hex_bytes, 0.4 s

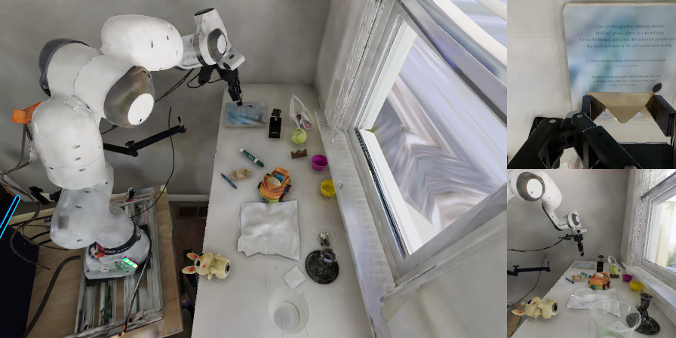R -56 618 883, 29 96 1, -2 -1 100, 63. Camera 720, 0 77 63, 100 0 0

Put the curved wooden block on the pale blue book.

88885C9E38037F97EEBF5
